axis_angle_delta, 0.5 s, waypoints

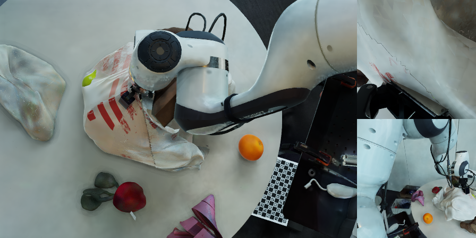R 653 178 166, 20 -2 -98, 34 94 5, 88. Camera 472 361 1045, 7 -16 -98, -91 -41 0

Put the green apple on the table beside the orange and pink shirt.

position: 6.1 0.4 -4.7; rotation: 0.86 -0.40 -0.31 4.5; gripper: 8.8
